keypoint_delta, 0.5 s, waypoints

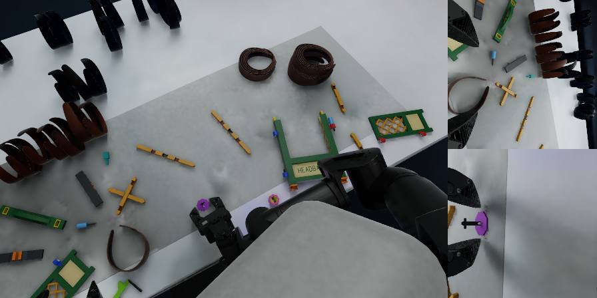R -65 858 158, -33 78 53, -85 0 -52, 48. L -328 647 -49, -14 59 80, 98 0 18, 92. Camera 872, 0 93 38, 100 0 0

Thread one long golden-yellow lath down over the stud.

R510476484505500503494500497
